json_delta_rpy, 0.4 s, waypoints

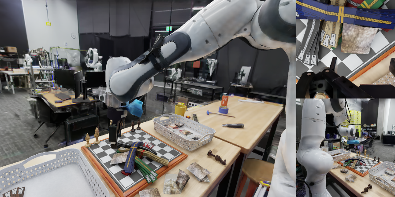R 527 216 111, 0 -1 -100, -74 67 0, 82. Camera 58 498 443, 70 -67 -24, -68 -73 6

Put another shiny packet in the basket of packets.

{"arm": {"position": {"x": 9.2, "y": 9.9, "z": -77.5}, "rotation": {"roll": 0.5, "pitch": -0.4, "yaw": 0.9}, "grip": 0.97}}
